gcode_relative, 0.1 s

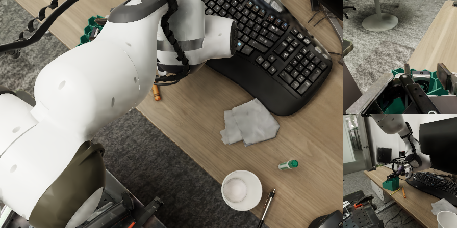R 551 273 99, -46 77 -44, 86 51 -2, 44. Camera 408 -121 1052, 13 13 -98, 71 -70 0

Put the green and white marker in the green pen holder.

G91 G1 X1.8 Y-3.0 Z5.7 A0.0 B0.0 C0.0 S43.7
